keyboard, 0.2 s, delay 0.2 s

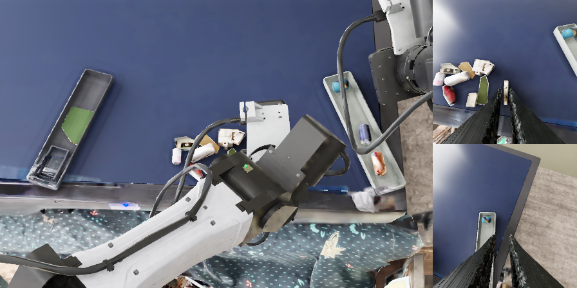R 198 750 540, -18 80 57, 96 1 28, 24. L 24 815 436, -3 75 66, 100 0 5, 16. Camera 940, -4 87 50, 100 5 0

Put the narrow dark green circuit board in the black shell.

R> x1 L> a3 r41 s3 i3 l3 x1
